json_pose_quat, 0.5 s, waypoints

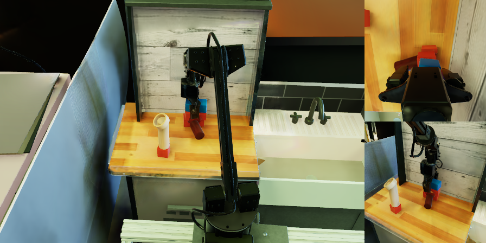R 403 82 65, 0 0 -100, 100 6 0, 56. Camera -416 59 723, 76 5 -65, 7 -100 0
{"arm": {"position": [0.403, 0.082, 0.065], "rotation": [0.000, 0.684, 0.729, 0.000], "gripper": 0.056}}

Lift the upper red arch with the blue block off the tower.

{"arm": {"position": [0.402, 0.081, 0.066], "rotation": [-0.003, 0.688, 0.725, -0.002], "gripper": 0.017}}
